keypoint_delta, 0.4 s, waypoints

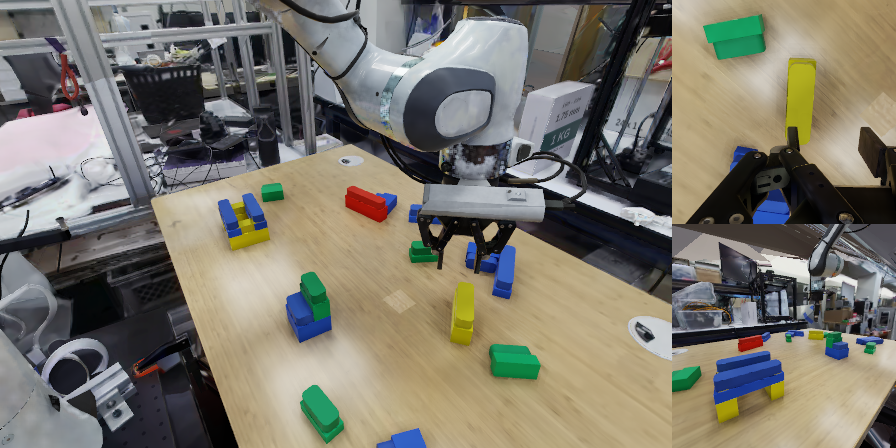R 184 377 434, 3 100 -2, -96 4 28, 51. Camera 508, -3 56 83, 100 5 0

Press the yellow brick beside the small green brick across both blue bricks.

R521500483491504506491498507
